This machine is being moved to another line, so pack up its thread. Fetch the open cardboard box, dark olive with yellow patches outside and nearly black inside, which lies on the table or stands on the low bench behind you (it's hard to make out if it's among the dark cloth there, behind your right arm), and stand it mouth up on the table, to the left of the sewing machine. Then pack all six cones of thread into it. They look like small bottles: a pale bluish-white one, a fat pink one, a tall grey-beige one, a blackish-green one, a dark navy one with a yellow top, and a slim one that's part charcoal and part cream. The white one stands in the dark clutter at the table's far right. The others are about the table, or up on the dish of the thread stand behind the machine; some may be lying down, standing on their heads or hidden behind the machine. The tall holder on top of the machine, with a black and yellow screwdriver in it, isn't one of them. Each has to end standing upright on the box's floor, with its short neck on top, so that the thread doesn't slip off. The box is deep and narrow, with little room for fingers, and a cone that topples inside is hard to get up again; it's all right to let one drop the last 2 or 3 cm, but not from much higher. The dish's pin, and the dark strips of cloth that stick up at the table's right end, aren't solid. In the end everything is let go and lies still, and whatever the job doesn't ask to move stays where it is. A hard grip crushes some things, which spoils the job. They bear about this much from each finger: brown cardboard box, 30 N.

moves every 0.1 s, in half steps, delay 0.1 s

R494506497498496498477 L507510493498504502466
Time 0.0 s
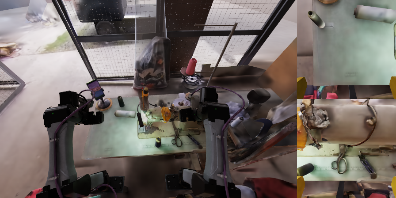C550 R558641338497589546600499508093 L422641333501589545600496505093

R485512494496492499477 L516518488496506503466
R470528484494482497487 L529532476493512507481
R452538476491474495500 L542534466495518511500
R439544470491464491500 L549536457498522512500
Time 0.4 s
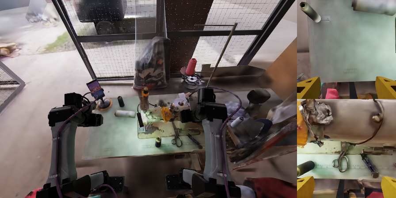C550 R555645337495591542599500512070 L425647331502592539600497502059

R437540468492462489500 L548538455500522512500
R439540468494460489500 L547540457498522514500
R443544467492460489500 L545544460498522514500
R445546469492460489500 L543544460498522512500
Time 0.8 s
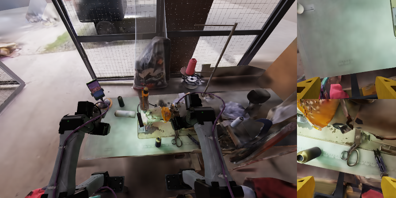C550 R544653331489594533595500532070 L435655323503594534599501488059

R443546469492460489500 L541546460498520512500
R444548471494460489500 L539546460497518510500
R444548471494460489500 L541546460497518510500
R446548475494462489500 L541548460497518510500
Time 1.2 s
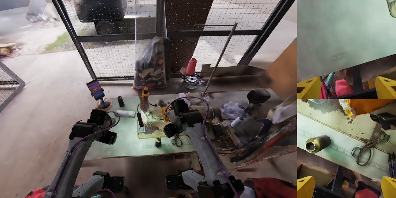C550 R533663326487596523586499552070 L443665316503596527596505472059

R449546479492464489500 L541548460499518510500
R455544484493468491500 L539550458499516508500
R462544489493472491500 L539550460499514508500
R469540492493476491500 L539550460497514508500
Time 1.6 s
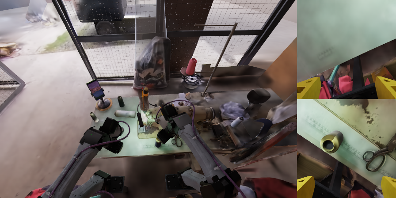C550 R524670322487598516575500567070 L451675308501598522590508458059

R473534496493478493500 L539550462497516508500
R479526497495482493500 L537552461497514508500
R483524496495484495500 L539554460497514508500
R487520494495486495500 L539554460497514506500
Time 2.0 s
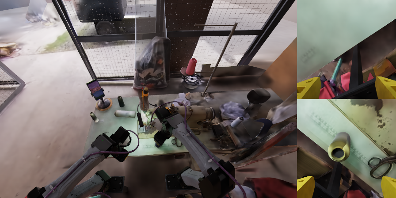C550 R520675321487599511568501573070 L458685300499599517583510445059

R489520495495488495500 L541556460497514506500
R489520495495488495500 L539558460495514509500
R489520493493488495500 L541560458495516509500
R491518493493488495500 L541560458495514509500
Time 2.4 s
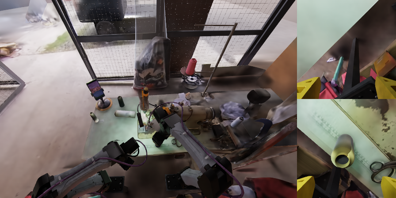C550 R518678321488599509565501576070 L465694292497599512574510433059

R491518491493488495500 L541558458497514506500
R493514491495490495500 L543558458497514506500
R497510490495492497500 L542558456497516505500
R501508492495494497500 L542560452495516505500
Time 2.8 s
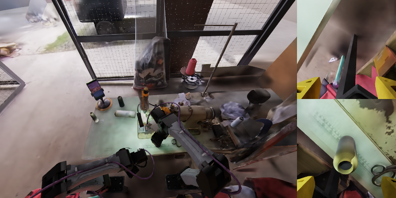C550 R516680321489599508562501578070 L472704285494599510564511424059

R503506492495496497500 L541560448495516505500
R503506492495496497500 L539560444494516503500
R503506492495496497500 L536560441492514503500
R503506492495496497500 L530560435492514503500
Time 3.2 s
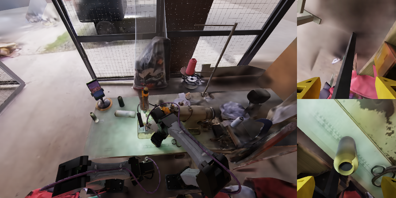C550 R516680322489599508562501578070 L478714277491599509553513416059

R503504492495496497500 L527560434492514503500
R501502494 L521560429492514503500
R501500494 L515560429492512501500
R501500496 L506560427492510501500
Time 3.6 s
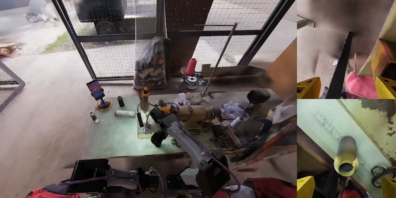C550 R516680321489599507561501580070 L482724267490599508542511410059

R503500495 L500560425494508501500
R503500495 L494560424494508499500
R503500495 L490558425494508499500
R501500496 L480556426492506499500
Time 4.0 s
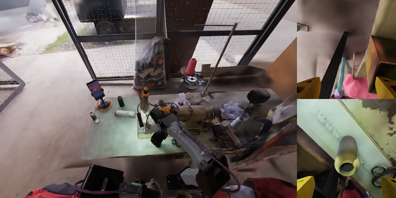C550 R516680321489599506560501580070 L483734255491599507532510406059

L476556427492506497500
L464552430492506497500
L455548435491504495500
L454538446491502495500
